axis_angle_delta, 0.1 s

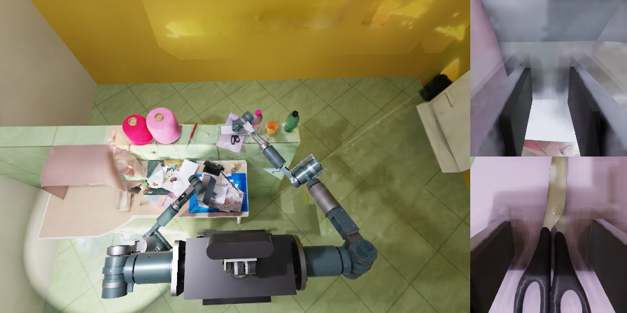R 657 -13 245, 42 0 -91, 0 -100 0, 46. L 354 123 27, -7 -27 -96, 95 -30 2, 22. Camera 23 12 1379, 39 -2 -92, -4 -100 0

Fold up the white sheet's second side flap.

right position: 0.0 0.0 0.2; gripper: 4.5
left gripper: 2.1
